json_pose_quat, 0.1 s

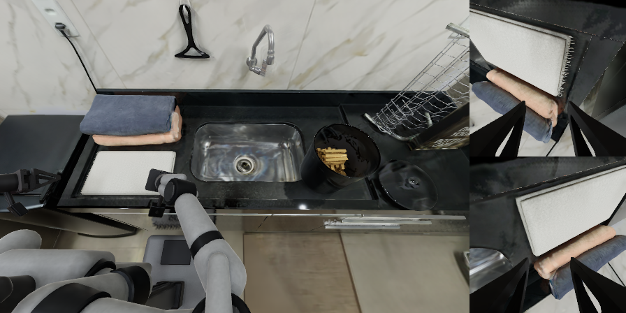R 339 -131 126, 43 45 -78, 0 87 50, 49. L 335 261 127, 44 -45 -78, 0 86 -51, 49. Base. Camera 92 -394 749, 48 0 -87, 1 -100 0
{"right": {"position": [0.339, -0.131, 0.126], "rotation": [0.215, 0.059, 0.942, 0.251], "gripper": 0.049}, "left": {"position": [0.335, 0.261, 0.127], "rotation": [0.218, -0.059, 0.940, -0.255], "gripper": 0.049}, "base": [0.000, 0.000, 0.000]}

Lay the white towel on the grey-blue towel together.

{"right": {"position": [0.344, -0.129, 0.123], "rotation": [0.216, 0.061, 0.941, 0.254], "gripper": 0.050}, "left": {"position": [0.341, 0.260, 0.117], "rotation": [0.213, -0.063, 0.941, -0.256], "gripper": 0.050}}
